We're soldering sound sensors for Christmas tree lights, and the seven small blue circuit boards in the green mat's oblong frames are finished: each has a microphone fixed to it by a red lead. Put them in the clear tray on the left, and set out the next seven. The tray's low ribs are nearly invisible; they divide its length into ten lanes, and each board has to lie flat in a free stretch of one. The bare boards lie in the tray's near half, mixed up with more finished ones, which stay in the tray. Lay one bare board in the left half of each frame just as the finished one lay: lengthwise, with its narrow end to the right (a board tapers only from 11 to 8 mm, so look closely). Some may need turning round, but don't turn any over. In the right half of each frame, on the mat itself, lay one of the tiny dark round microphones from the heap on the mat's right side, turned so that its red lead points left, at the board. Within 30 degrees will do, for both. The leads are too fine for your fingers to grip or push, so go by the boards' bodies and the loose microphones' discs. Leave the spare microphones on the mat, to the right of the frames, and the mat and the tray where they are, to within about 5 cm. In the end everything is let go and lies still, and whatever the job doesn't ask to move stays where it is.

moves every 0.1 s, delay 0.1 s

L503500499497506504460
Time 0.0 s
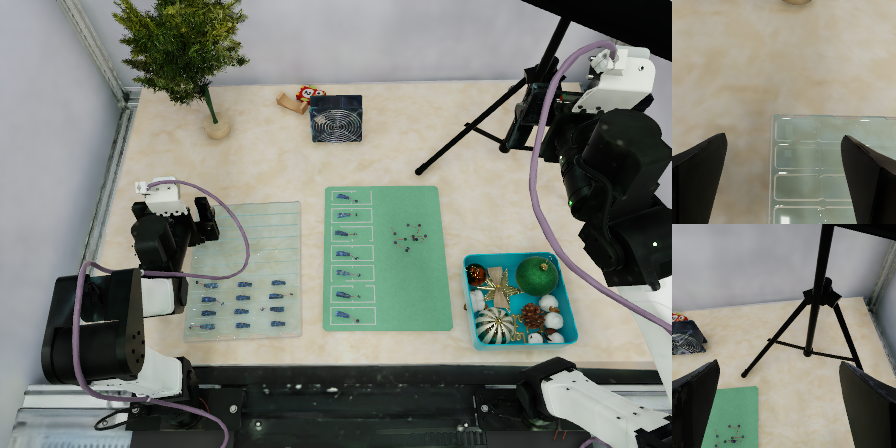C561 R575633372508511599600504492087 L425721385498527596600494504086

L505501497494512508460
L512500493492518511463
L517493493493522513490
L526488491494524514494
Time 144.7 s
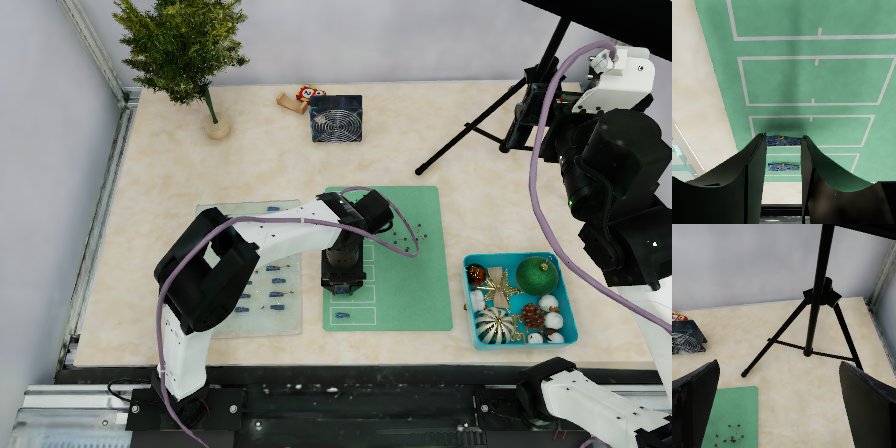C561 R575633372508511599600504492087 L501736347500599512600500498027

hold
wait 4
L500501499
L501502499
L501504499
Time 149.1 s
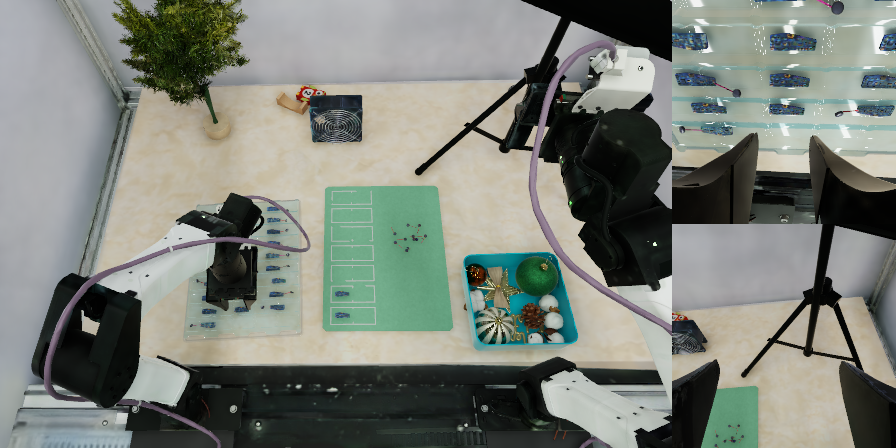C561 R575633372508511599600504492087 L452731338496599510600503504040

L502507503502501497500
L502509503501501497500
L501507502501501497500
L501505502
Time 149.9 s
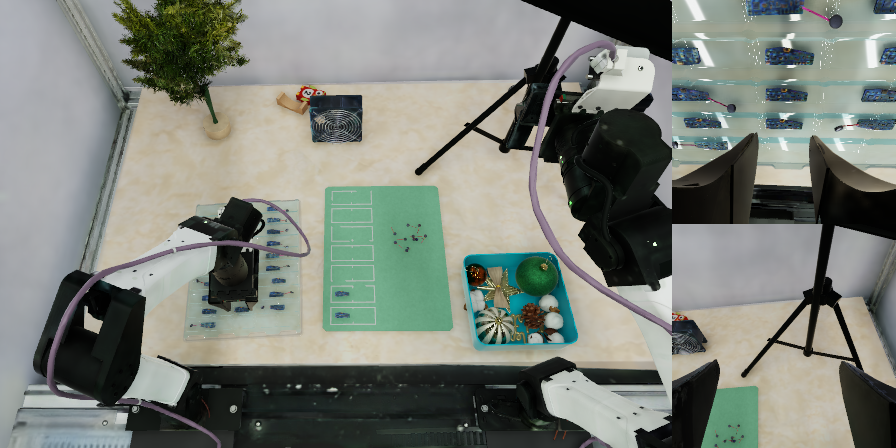C561 R575633372508511599600504492087 L452734339497599512600502504040

hold
hold
hold
hold
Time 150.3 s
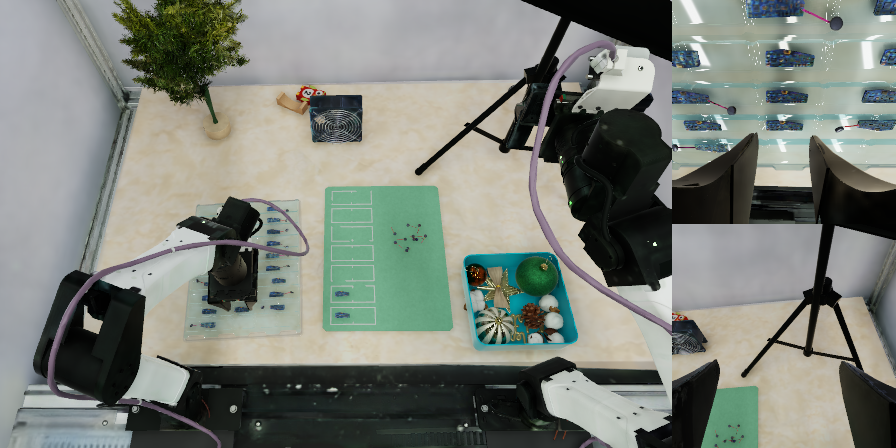C561 R575633372508511599600504492087 L452734339499599512600501503040

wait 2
L500502500
L500505499
L500506499
L500506500
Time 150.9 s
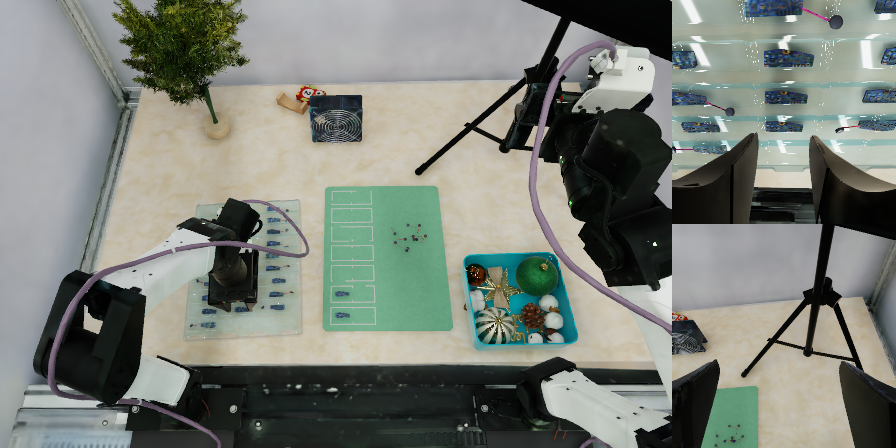C561 R575633372508511599600504492087 L452735339499599512600500503040

L500506502
L501506502
L501506501
L500506501
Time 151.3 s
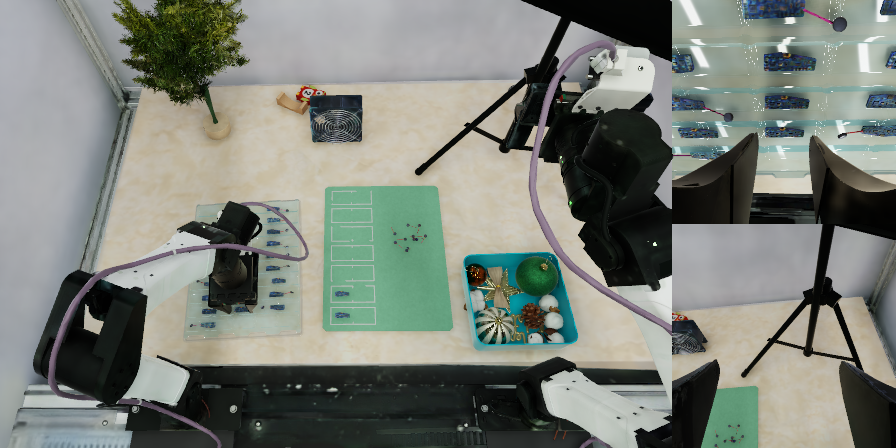C561 R575633372508511599600504492087 L452737339500599513600500503040

L500505500
L500504500
L500504500
L500504500
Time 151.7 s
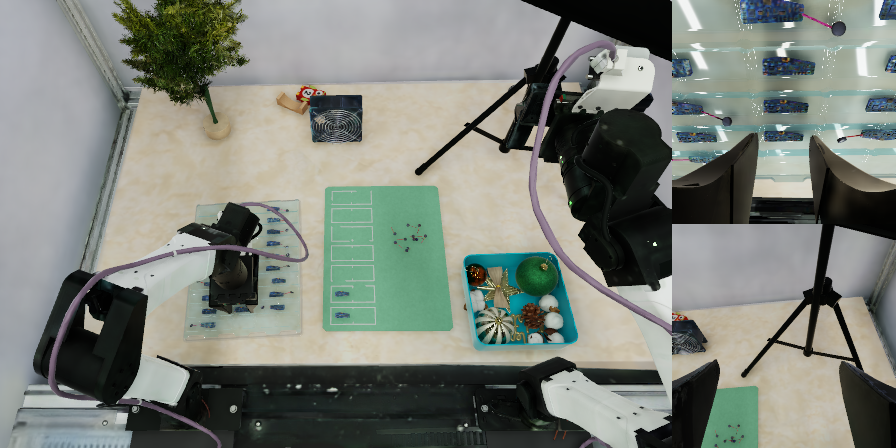C561 R575633372508511599600504492087 L452737339500599514600499503040

L500503499
L499503499
hold
hold
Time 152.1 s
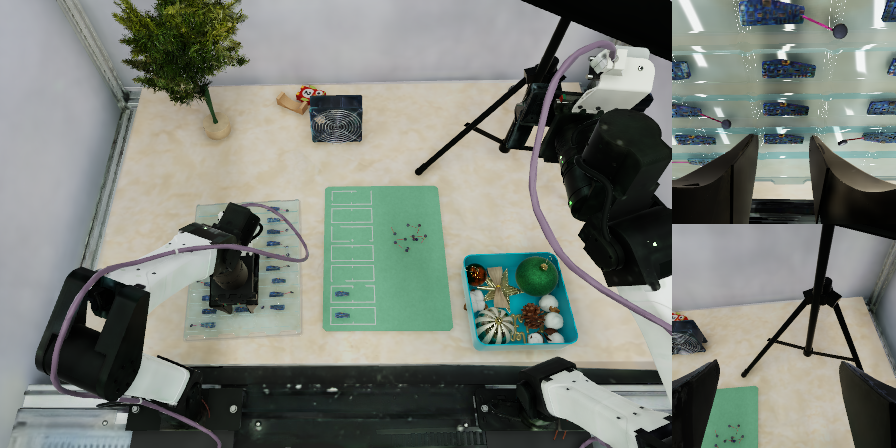C561 R575633372508511599600504492087 L452738339500599513600500503040

hold
hold
hold
L500500500500501500481
L500500500500501500481
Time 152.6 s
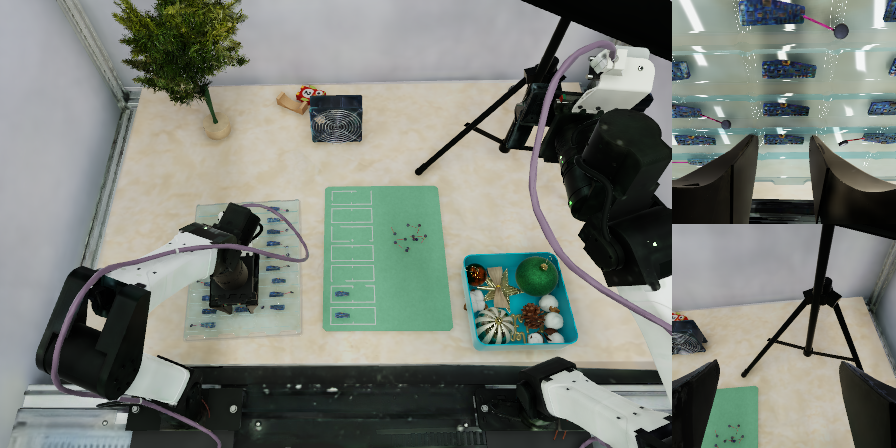C561 R575633372508511599600504492087 L452738339500599513600500503037

L500500500500501500486
L500500500500501500494
L500500500500501500494
L500500500500500500494
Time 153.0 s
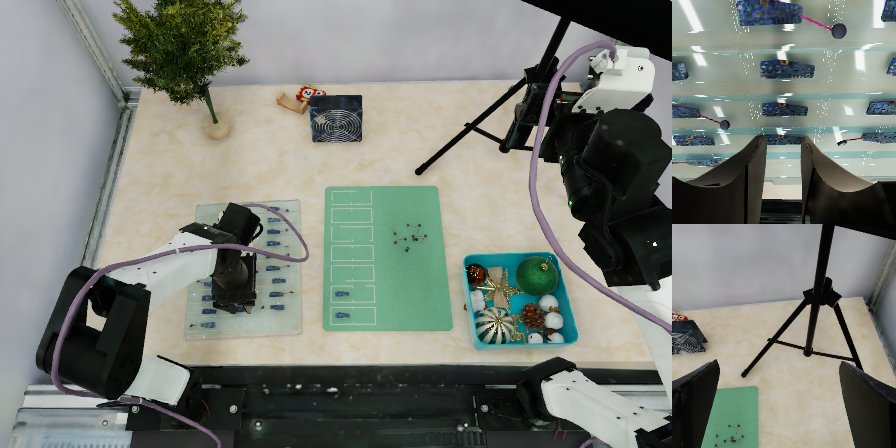C561 R575633372508511599600504492087 L452738339500599512600499503027

L500495500500500500504
L501489501
L501482501
L500476501
L508468505
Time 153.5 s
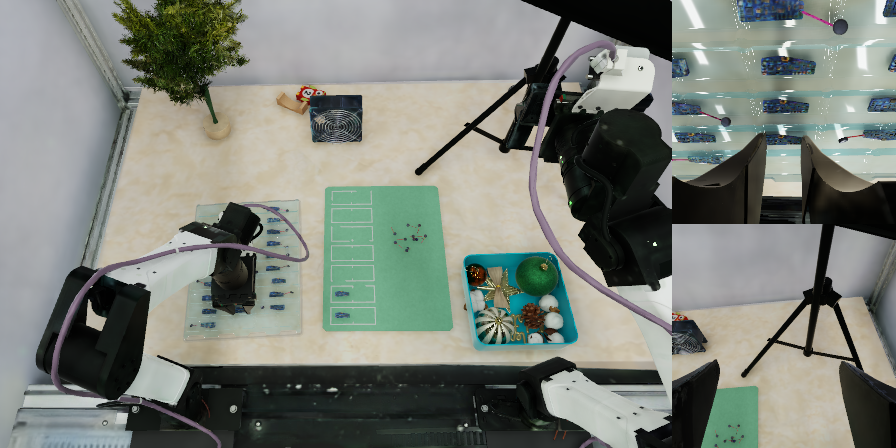C561 R575633372508511599600504492087 L452737339500599511600500503027

L515464507501501500500
L528468511
L538476512
L542486511
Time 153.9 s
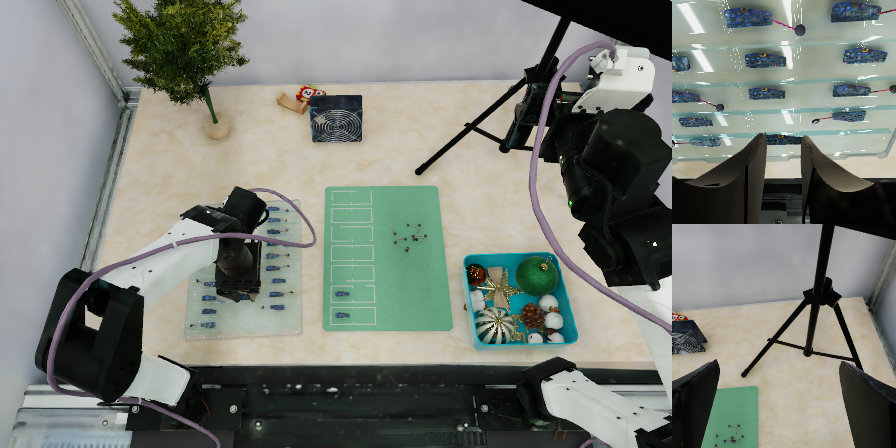C561 R575633372508511599600504492087 L457729343501599514600499500027

L529493506498498502500
L528493508500497502500
L531492511501497502500
L540491516501497502500
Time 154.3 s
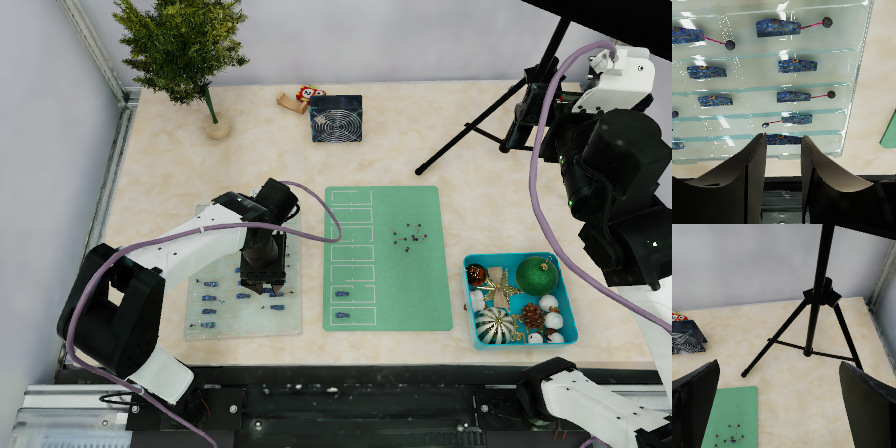C561 R575633372508511599600504492087 L468728345501599511600499498027

L532492512501497501500
L530494511501497501500
L530494511501497502500
L540494515
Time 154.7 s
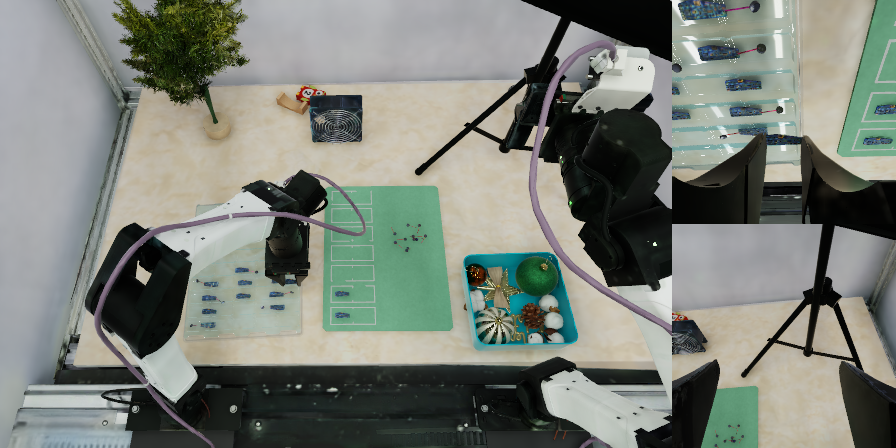C561 R575633372508511599600504492087 L478728350502599511600499498027

L532495511
L531496510
L530497510501498502500
L538497515
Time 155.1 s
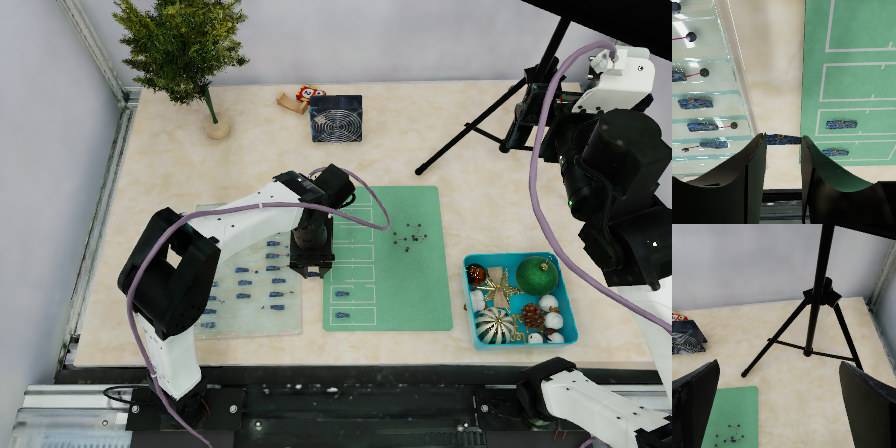C561 R575633372508511599600504492087 L489728354502599511600499498027

L531497510
L524495506
L518492504500498503500
L513498504501498503500
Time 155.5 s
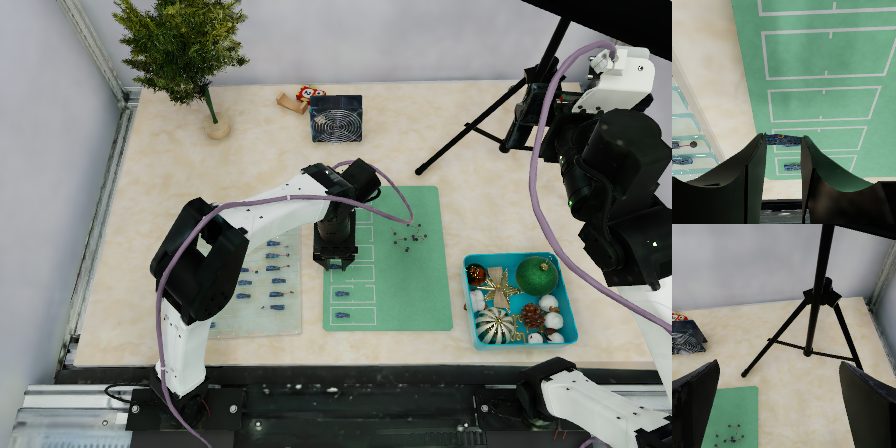C561 R575633372508511599600504492087 L499730358502599511600498497027

L508505501
L501510497500499503500
L499511498
L500512498
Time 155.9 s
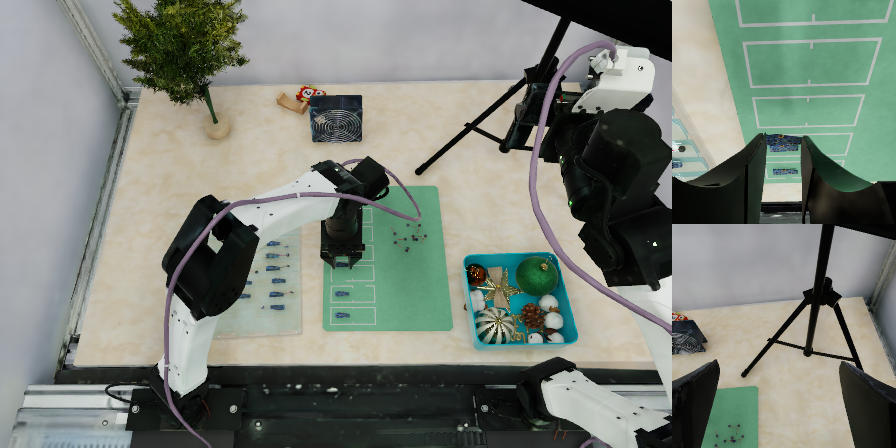C561 R575633372508511599600504492087 L502731359501599511600499497027

L500509499
L501508500
L502508501
L501507500
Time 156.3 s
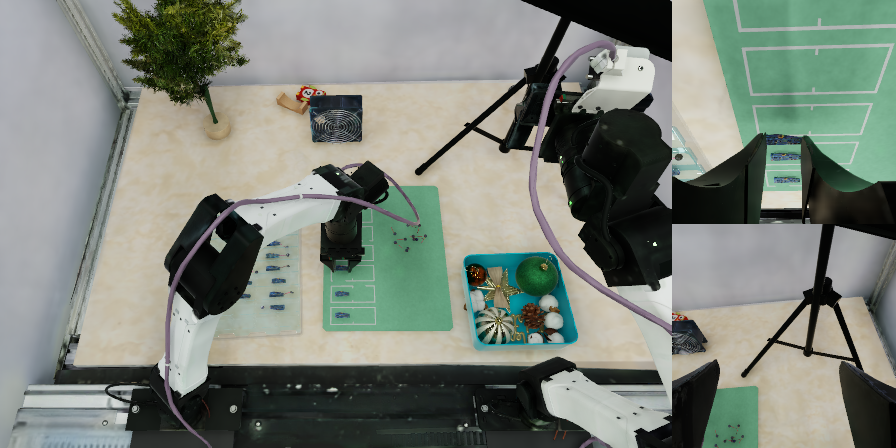C561 R575633372508511599600504492087 L501734358501599510600499497027

L501507499
L501505499
L501504500
L501504500
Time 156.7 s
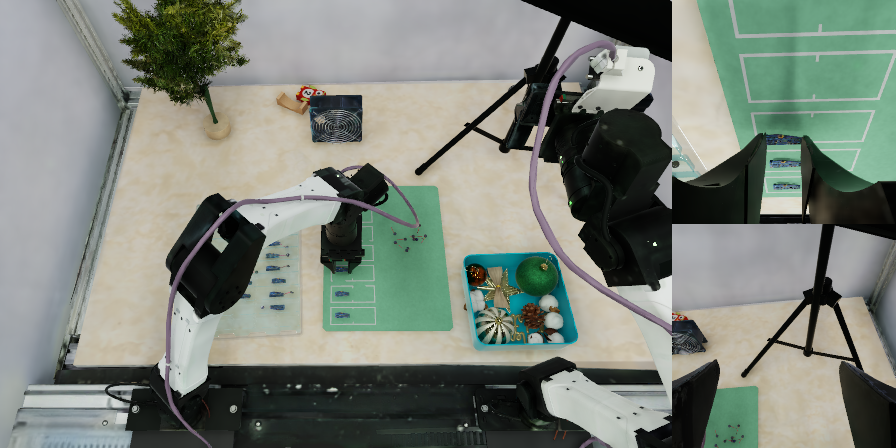C561 R575633372508511599600504492087 L501735358501599510600499497027

L500503499
L500503499
L500502499
hold
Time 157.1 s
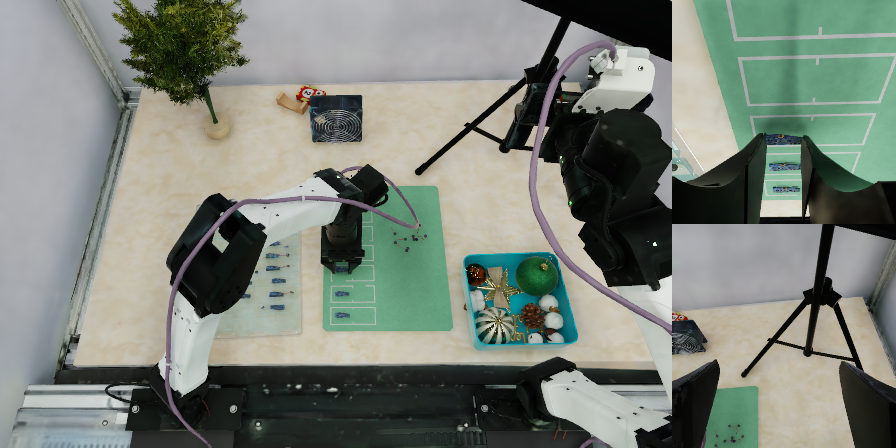C561 R575633372508511599600504492087 L501736358501599511600499497027

hold
L500502498
L501504497
L501505498
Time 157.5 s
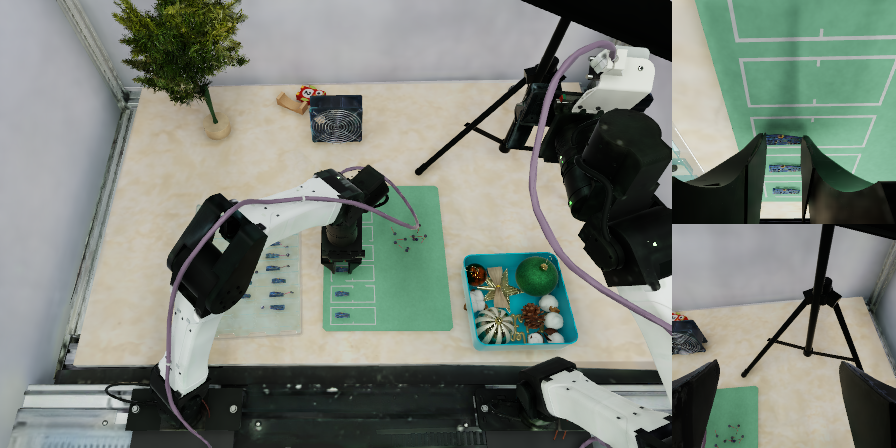C561 R575633372508511599600504492087 L501736358500599511600500498027

L501505499
L500504500
L500502500
L500501500501499500514
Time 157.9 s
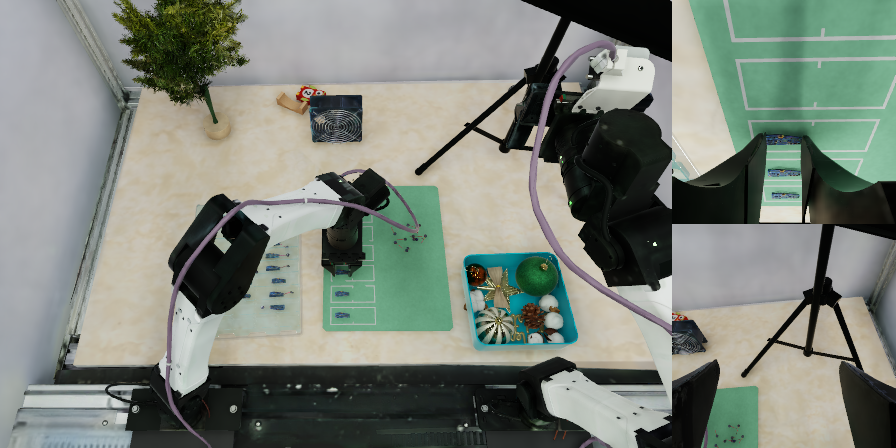C561 R575633372508511599600504492087 L501738358500599511600500498027

L500500500501499500513
L501500500501500500511
L505501500
L506501500
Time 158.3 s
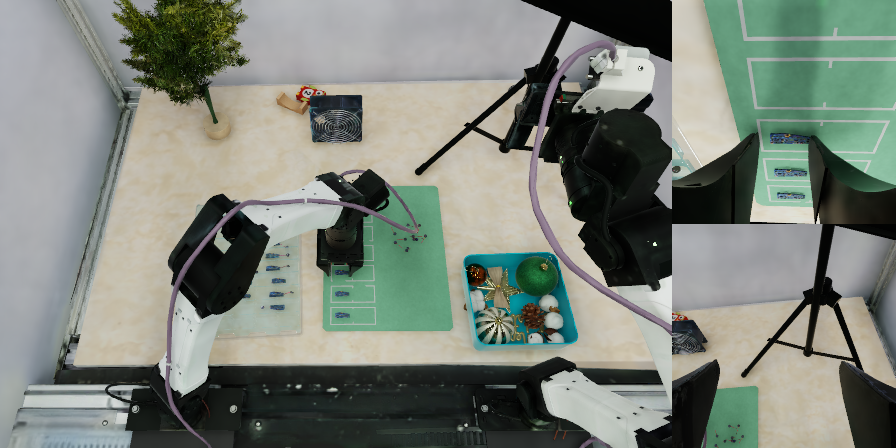C561 R575633372508511599600504492087 L500738358497599512600503498039

L505501500
L506494501
L507488502501500497500
L507481501501500497500
L507475501501500497500
L498467499501499497500
L487461495500499497500
L472463490
L461465487501499497500
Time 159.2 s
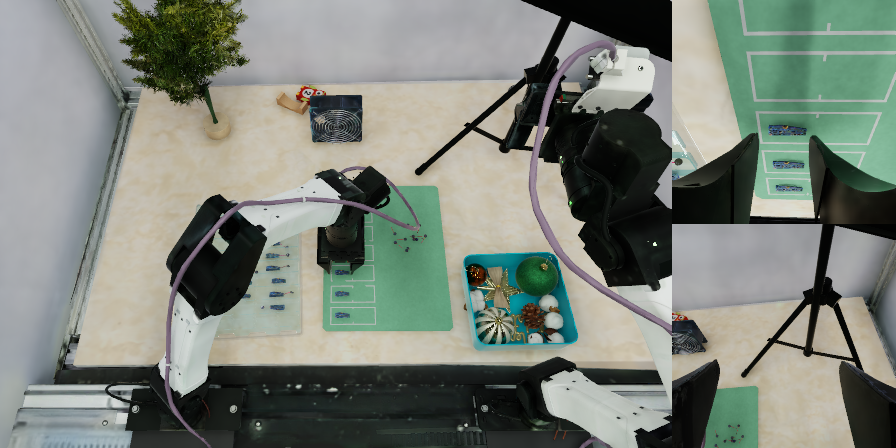C561 R575633372508511599600504492087 L500734358498599513600502498039

L452472485
L462480489
L465484490
L465486490500502497500
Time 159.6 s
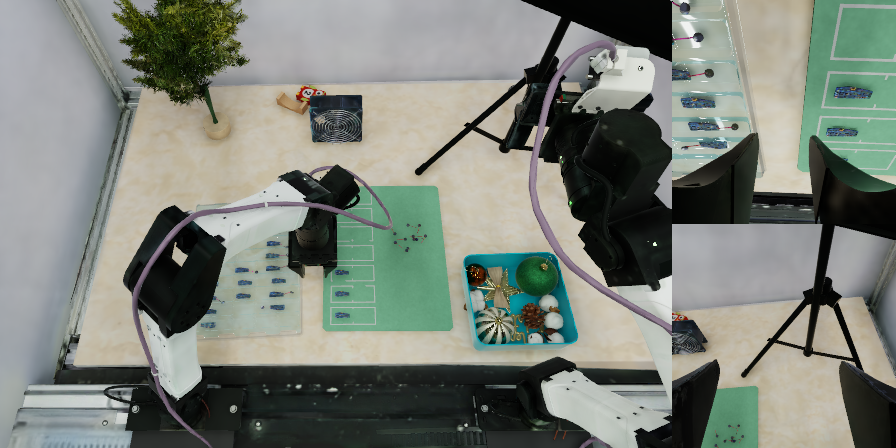C561 R575633372508511599600504492087 L487729353497599512600503502039

L459486488500502497500
L468484493501501496500
L470485494502502495500
L469488492502502495500
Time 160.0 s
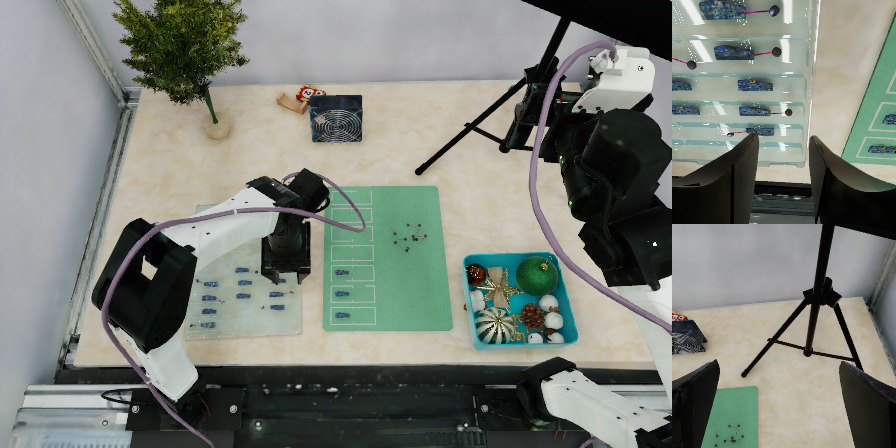C561 R575633372508511599600504492087 L475728350496599511600504503039

L460491488501502496500
L469489492502502496500
L470490494503503496500
L469492493502504496500
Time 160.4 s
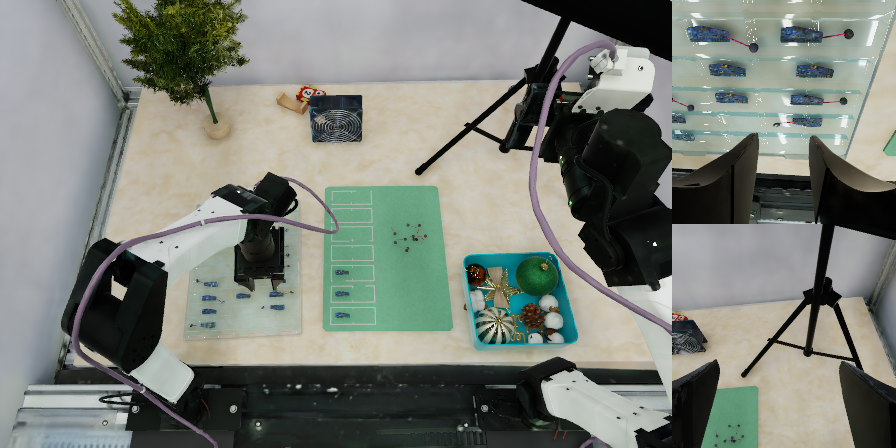C561 R575633372508511599600504492087 L463727346496599511600503504039

L461495489501503496500
L469494492502502496500
L470494492502503496500
L469496491502504496500
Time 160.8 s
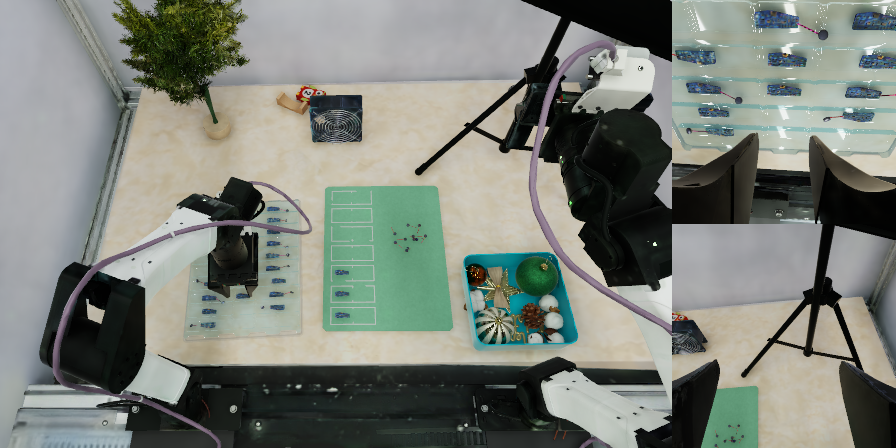C561 R575633372508511599600504492087 L452727343496599510600503506039

L464498490502504497500
L469497492502504497500
L476498494503505497500
L482500496503505497500
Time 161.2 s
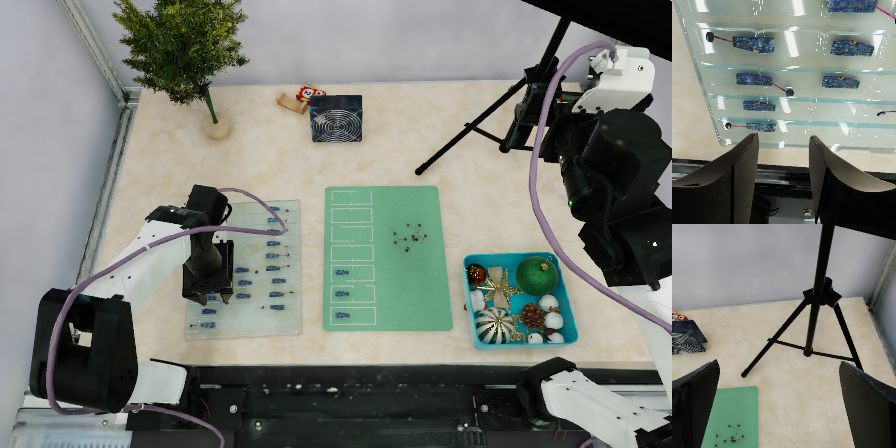C561 R575633372508511599600504492087 L441728340496599510600503507039

L485501496502504497500
L492503499503504497500
L498505502503504496500
L502506503504503496500
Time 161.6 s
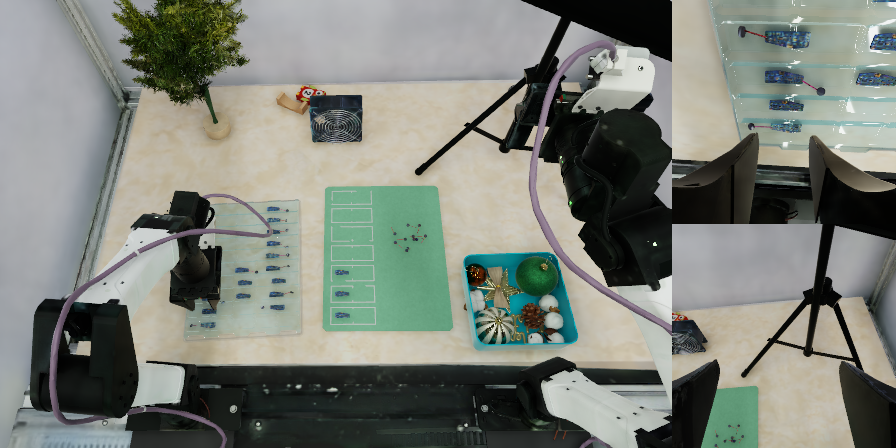C561 R575633372508511599600504492087 L436730338496600509600503505039

L503506504504502496500
L503506505504502497500
L503506505503502497500
L502506505503502497500
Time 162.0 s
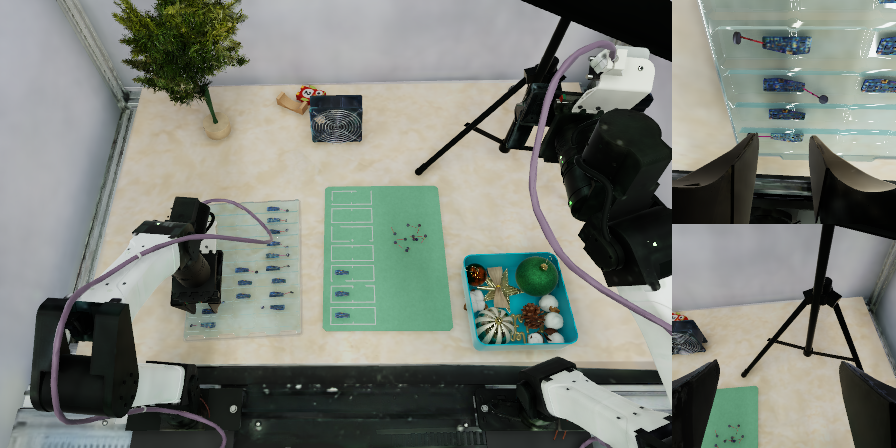C561 R575633372508511599600504492087 L435733337497599510600503504039

L502504505502501497500
L502502504501501497500
L503500503501501497500
L502499502501501497500
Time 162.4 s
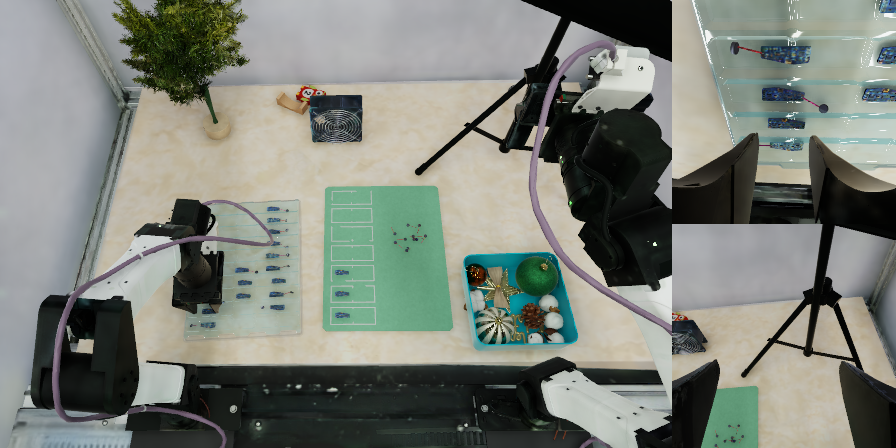C561 R575633372508511599600504492087 L436734338497599511600502504039

L502499502501501497500
L502499502501501497500
L502499502501501497500
L502499501
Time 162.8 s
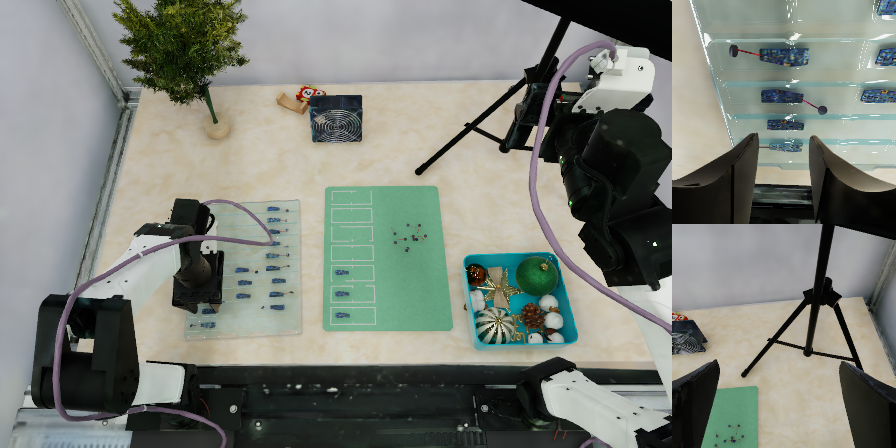C561 R575633372508511599600504492087 L436734338498599512600501504039

L502499501
hold
hold
hold
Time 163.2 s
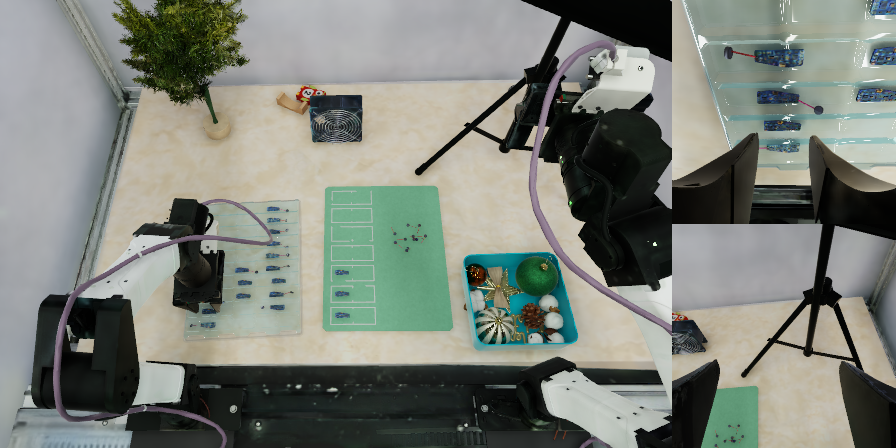C561 R575633372508511599600504492087 L436734338500599512600499503039

hold
L499502500
L498505500
L498506500
L498507500
L499507500
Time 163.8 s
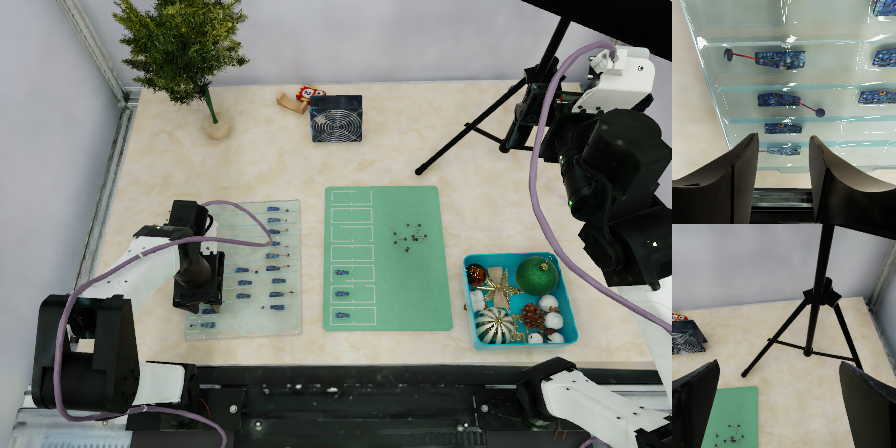C561 R575633372508511599600504492087 L436735338500599512600499503039

L499508500
L499508499
L499507499
L499506499
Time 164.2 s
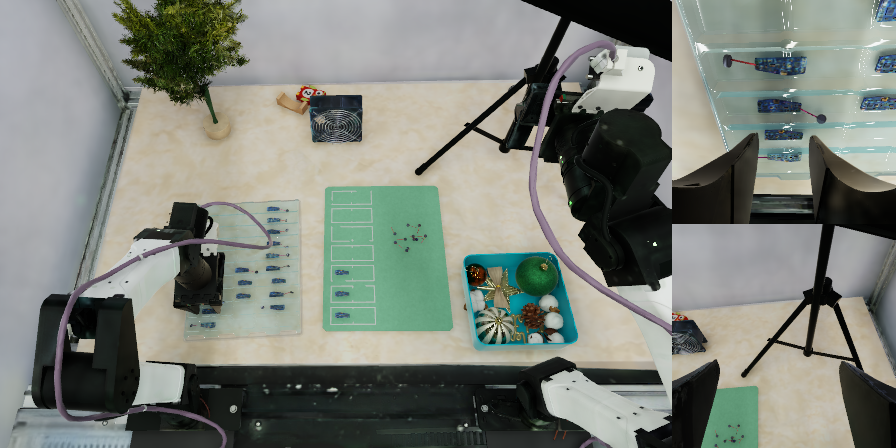C561 R575633372508511599600504492087 L436737339500599514600499503039

L499505499
L499504499
L499504498
L499504498
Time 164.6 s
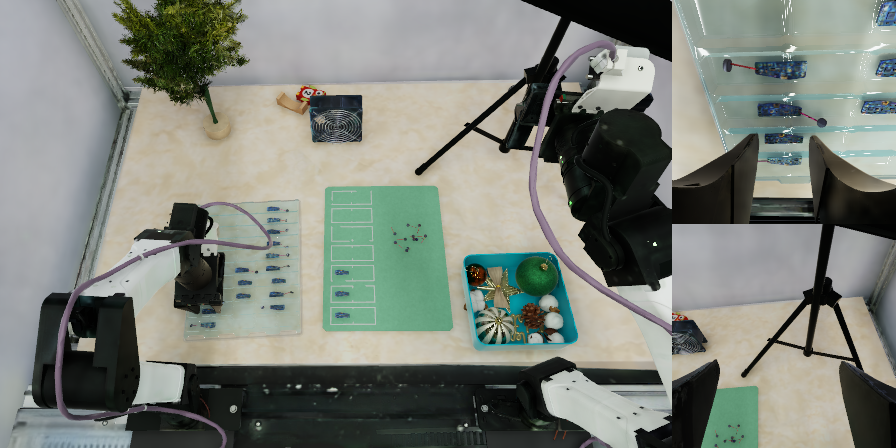C561 R575633372508511599600504492087 L436737339500599514600499503039

L499503498
L500502498
hold
hold
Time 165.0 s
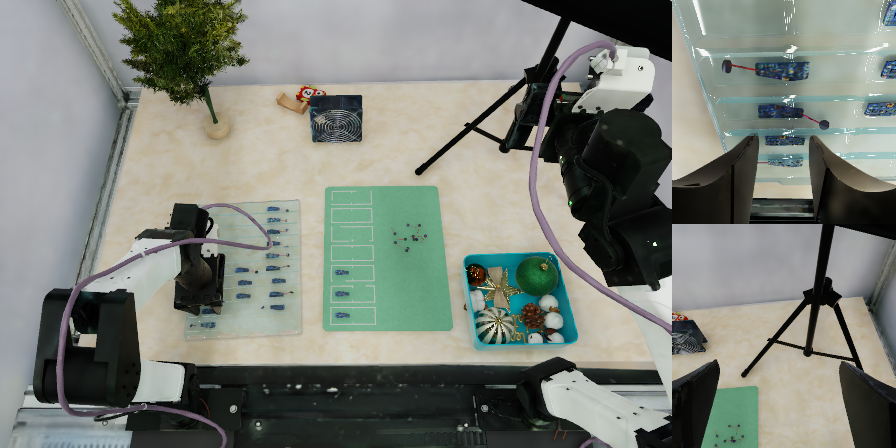C561 R575633372508511599600504492087 L436738338500599512600499503039

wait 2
L500500500500500501481
L500500500500500501481
L500500500500500501486
L500500500500500500494
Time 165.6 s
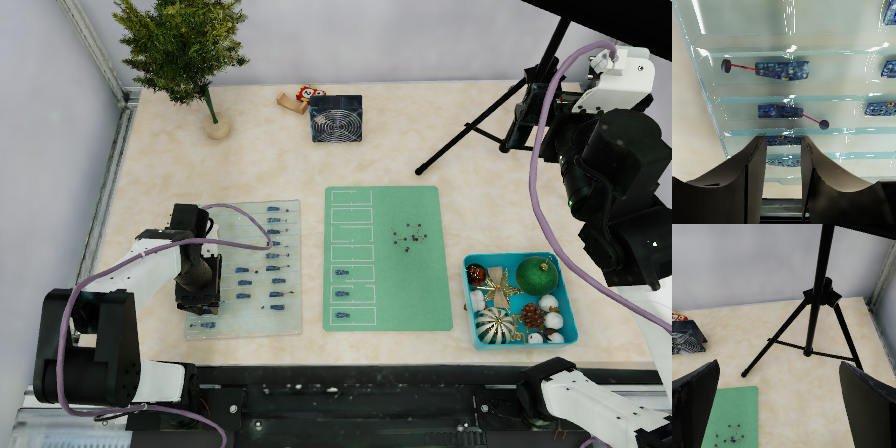C561 R575633372508511599600504492087 L436738338500599512600499503027

L500500500500500500494
L500500500500500500494
L500495501500500500504
L500489502
L500483502
L500476501
L513468509
L527462515
